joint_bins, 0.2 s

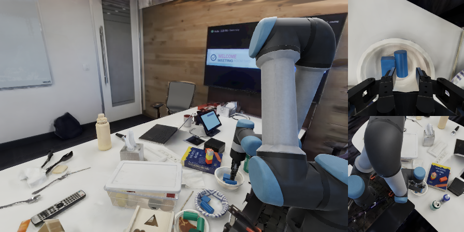R joints -235 -59 142 -174 -87 107, 329 -215 86, 4 3 -100, -32 95 1, 35. Camera 91 546 662, 62 -71 -34, -75 -66 3

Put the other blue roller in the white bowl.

143 123 136 134 136 169 125
